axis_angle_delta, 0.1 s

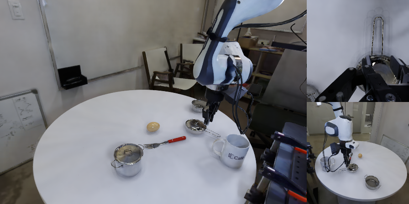R 454 -152 73, 0 -2 -100, 5 100 -2, 35. Camera 245 531 513, 54 -70 -47, -78 -63 5

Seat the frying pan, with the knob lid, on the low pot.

position: -1.2 -0.1 -3.2; rotation: 0.77 -0.48 -0.41 0.6; gripper: 3.5
